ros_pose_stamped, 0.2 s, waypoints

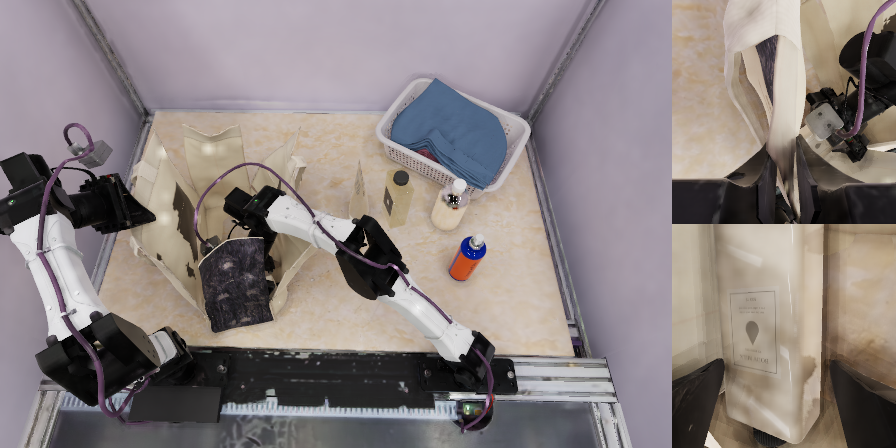R 173 166 42, -59 43 -69, 81 30 -51, 87. L 247 348 256, 64 -37 -68, -7 -90 42, 13. Camera -159 -41 965, 48 2 -88, 2 -100 -1
right_pose: {position: {x: 0.1730, y: 0.1665, z: 0.0423}, orientation: {x: -0.590, y: -0.703, z: 0.028, w: 0.396}}
right_gripper: {position: 0.0870}
left_pose: {position: {x: 0.2468, y: 0.3481, z: 0.2564}, orientation: {x: 0.914, y: 0.040, z: 0.339, w: 0.217}}
left_gripper: {position: 0.0127}

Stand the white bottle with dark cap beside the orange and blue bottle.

right_pose: {position: {x: 0.1585, y: 0.1736, z: 0.0295}, orientation: {x: -0.581, y: -0.717, z: 0.012, w: 0.384}}
left_pose: {position: {x: 0.2470, y: 0.3482, z: 0.2563}, orientation: {x: 0.915, y: 0.036, z: 0.337, w: 0.220}}
left_gripper: {position: 0.0000}
